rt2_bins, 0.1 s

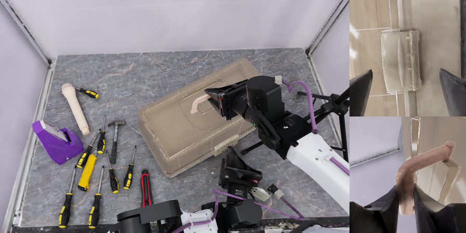R 395 -72 254, 79 36 -49, -45 -21 -87, 19. L 252 -130 107, 96 -25 -10, -11 0 -99, 88. Camera 28 37 842, 45 0 -89, -3 -100 -1

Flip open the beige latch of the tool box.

0 128 128 128 128 128 128 255 131 130 127 129 128 129 2
